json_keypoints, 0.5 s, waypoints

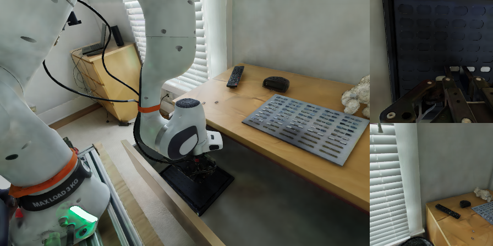R 359 -35 -198, 1 0 -100, -12 99 0, 18. Camera 121 -403 407, 40 69 -60, 79 -60 -16
{"arm": {"points": [357.4, -35.1, -78.3, 360.8, -53.8, -198.3, 356.4, -16.3, -198.3]}}

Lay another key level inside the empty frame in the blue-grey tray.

{"arm": {"points": [356.6, -32.9, -88.0, 359.7, -52.8, -207.8, 355.8, -15.1, -208.2]}}
